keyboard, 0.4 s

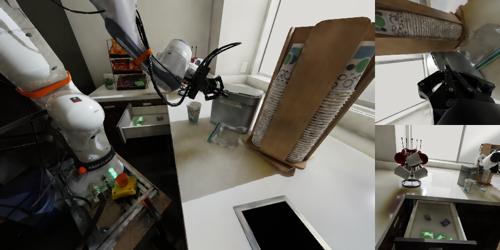R 185 201 573, 90 43 -3, -43 90 1, 2. Camera 412, 0 55 84, 100 -1 0

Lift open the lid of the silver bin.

> d7 f2 w7 x1
